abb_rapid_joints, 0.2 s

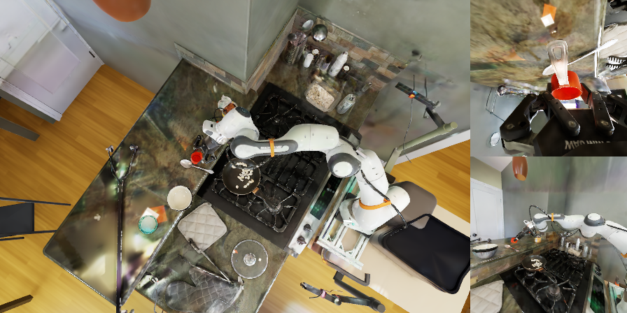R joints -25 56 57 -68 -2 137 -61, 831 239 250, 33 69 -65, -90 43 1, 54. Camera 520 386 1540, 12 -19 -97, -85 -53 0
MoveAbsJ [-25.4,55.9,56.8,-67.6,-2.2,136.8,-61.3], vmax, fine, tool0;
g_MoveTo 53.7;

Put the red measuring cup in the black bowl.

MoveAbsJ [-22.1,50.9,53.1,-70.5,-4.2,140.8,-52.5], vmax, fine, tool0;
g_MoveTo 13.9;
